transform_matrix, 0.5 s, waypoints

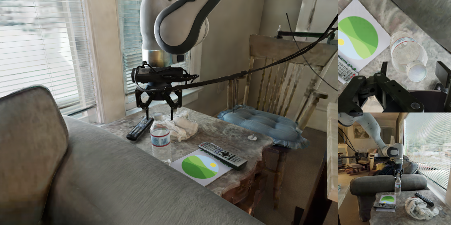R 590 284 186, -2 -2 -100, 85 52 -3, 72. Camera 219 794 491, 50 -76 -41, -83 -55 1
matrix: -0.525 0.851 -0.020 0.590 0.851 0.525 -0.017 0.284 -0.003 -0.026 -1.000 0.186; gripper: 0.072

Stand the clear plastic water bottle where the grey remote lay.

matrix: -0.537 0.844 -0.002 0.595 0.844 0.537 -0.001 0.286 0.001 -0.002 -1.000 0.183; gripper: 0.008
